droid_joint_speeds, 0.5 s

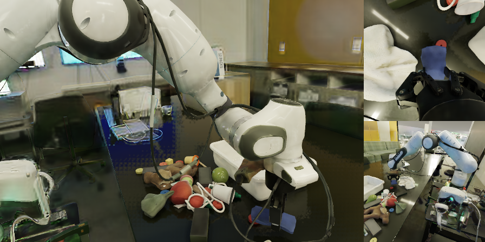R joints 4 56 -7 -86 13 142 43, 705 -13 48, 3 4 -100, 79 61 5, 59. Camera 268 -431 528, 36 89 -30, 92 -39 -7

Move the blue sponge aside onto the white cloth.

[-0.06, 0.14, 0.00, 0.20, -0.01, -0.06, -0.03, 0.78]
